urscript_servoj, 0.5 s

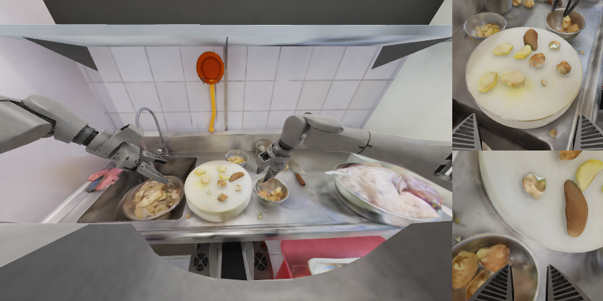R joints -29 -67 -64 -133 -15 -37 75, 238 -160 146, 27 16 -95, 86 41 31, 43. L joints 110 72 -41 -122 -29 48 -76, 161 278 259, 27 -56 -78, -90 -43 0, 119. Base. Camera -232 24 617, 84 0 -55, 0 -100 -1
servoj([-0.5055, -1.1697, -1.1251, -2.3202, -0.2632, -0.6387, 1.3131]) # right
rq_move(164) # right
servoj([1.9148, 1.2632, -0.7090, -2.1341, -0.5142, 0.8436, -1.3306]) # left
rq_move(2) # left
set_base([0.000, 0.000, 0.0000])

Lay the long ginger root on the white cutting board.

servoj([0.2811, -0.9045, -1.9952, -2.0043, 0.0773, -0.6703, 1.3515]) # right
rq_move(144) # right
rq_move(3) # left
set_base([0.000, 0.000, 0.0002])
